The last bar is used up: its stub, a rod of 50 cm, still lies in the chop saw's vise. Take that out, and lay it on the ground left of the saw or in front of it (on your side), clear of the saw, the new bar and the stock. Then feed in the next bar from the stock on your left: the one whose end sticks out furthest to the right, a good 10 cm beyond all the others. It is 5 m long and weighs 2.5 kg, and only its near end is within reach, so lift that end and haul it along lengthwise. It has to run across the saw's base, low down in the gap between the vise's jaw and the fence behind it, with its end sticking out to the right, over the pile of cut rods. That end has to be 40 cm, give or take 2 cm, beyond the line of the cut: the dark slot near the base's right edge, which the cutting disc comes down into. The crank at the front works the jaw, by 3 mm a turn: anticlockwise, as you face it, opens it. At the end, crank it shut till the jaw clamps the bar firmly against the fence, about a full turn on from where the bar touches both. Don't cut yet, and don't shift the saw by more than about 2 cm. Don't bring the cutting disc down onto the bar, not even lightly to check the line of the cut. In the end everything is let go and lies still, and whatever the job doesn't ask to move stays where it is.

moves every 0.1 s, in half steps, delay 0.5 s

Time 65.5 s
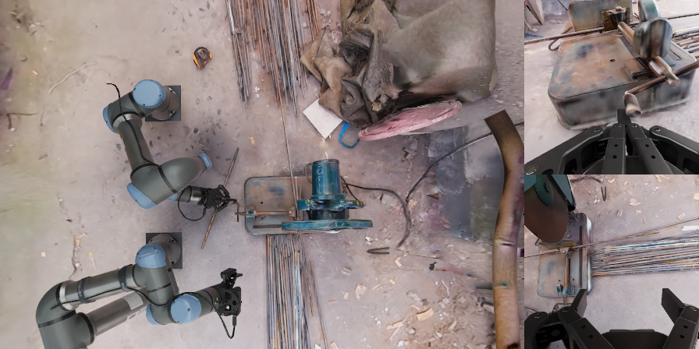C588 R467867157545589498497500400087 L452978229587547485483501402001

L500440428
L500458428
L501488430
L499506434
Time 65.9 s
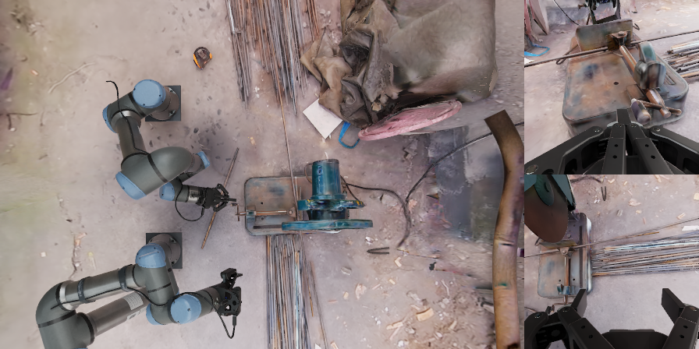C588 R467867157545589498497500400087 L453964228587547486483501401000

L500528440
L498540444
L499542456
L498540466
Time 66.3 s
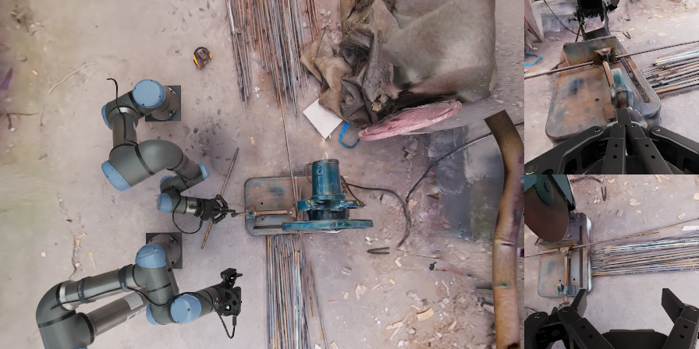C588 R467867157545589498497500400087 L453954216587547485483501401000

L498528480
L499520488
L500508496
L500504498
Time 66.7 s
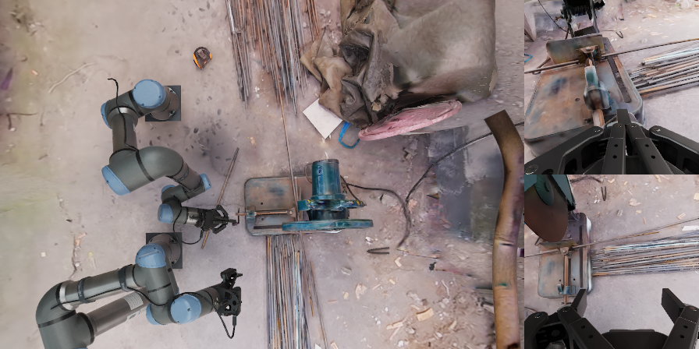C588 R467867157545589498497500400087 L453959205587547485483500401000

hold
hold
L500506498
L500510496
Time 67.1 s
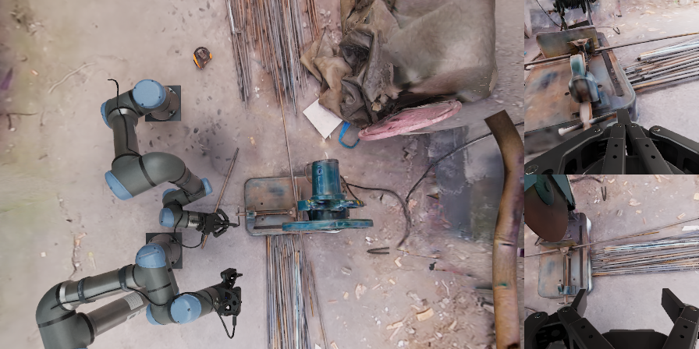C588 R467867157545589498497500400087 L453963202587547485483500401000

L499522494
L499530494
L500542498
L500546504
